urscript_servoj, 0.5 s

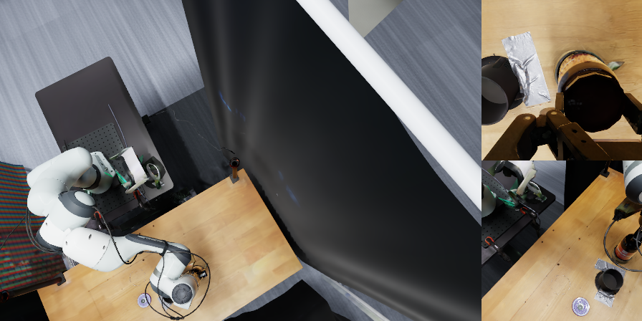R joints 4 39 23 -90 -19 125 34, 643 259 129, -1 -3 -100, 2 100 -3, 61. Camera 535 555 1539, -19 10 -98, 46 89 0
servoj([0.0678, 0.6787, 0.3957, -1.5686, -0.3374, 2.1805, 0.5873])
rq_move(77)

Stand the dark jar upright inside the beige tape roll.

servoj([0.0543, 0.6949, 0.4110, -1.5589, -0.3127, 2.1741, 0.5591])
rq_move(193)
